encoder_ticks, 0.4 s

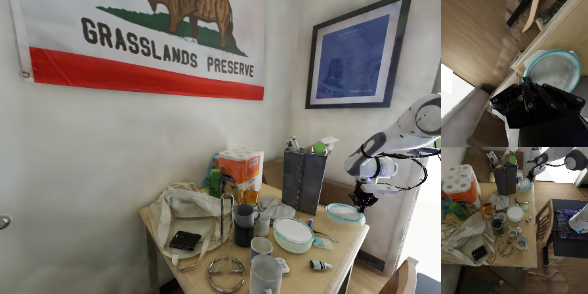R joints -35 38 -15 -103 11 140 -8, 423 -495 68, -3 -2 -100, 74 67 -4, 8. Camera 262 582 563, 77 -60 -20, -61 -79 2
1651,2478,1876,873,2175,3638,1952,8

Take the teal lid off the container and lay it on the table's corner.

1626,2514,1902,900,2200,3648,1920,0
